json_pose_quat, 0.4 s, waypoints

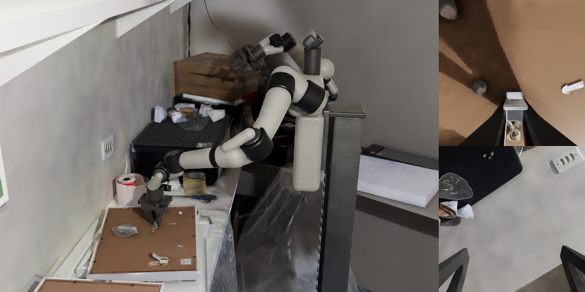R 279 -253 482, 78 4 -62, 29 86 43, 90. L 476 294 67, 0 0 -100, -100 8 0, 15. Camera 31 1790 905, 14 -93 -34, -99 -15 0
{"right": {"position": [0.279, -0.253, 0.482], "rotation": [0.414, 0.232, 0.870, 0.135], "gripper": 0.090}, "left": {"position": [0.476, 0.294, 0.067], "rotation": [0.000, -0.679, 0.734, -0.001], "gripper": 0.015}}

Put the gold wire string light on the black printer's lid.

{"left": {"position": [0.477, 0.294, 0.199], "gripper": 0.003}}
